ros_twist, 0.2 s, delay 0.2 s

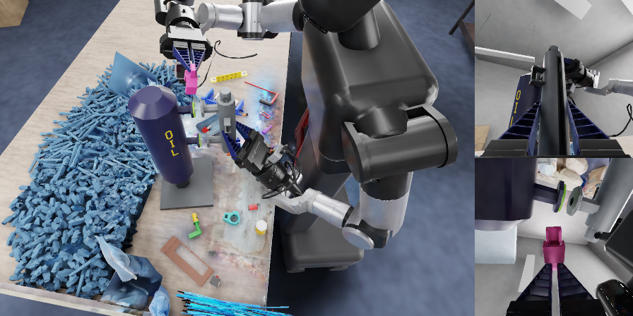R 354 -19 490, -16 99 3, -96 -15 -24, 10. L 277 13 320, 57 -31 76, -48 -87 0, 44. Camera 278 469 887, -3 -53 -85, -100 5 0

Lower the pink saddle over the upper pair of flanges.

right_twist: {linear: {x: 0.010, y: 0.011, z: 0.021}, angular: {x: 0.15, y: 0.26, z: -0.08}}
right_gripper: {position: 0.000}
left_twist: {linear: {x: 0.000, y: -0.001, z: -0.004}, angular: {x: 0.00, y: 0.02, z: -0.03}}
left_gripper: {position: 0.000}
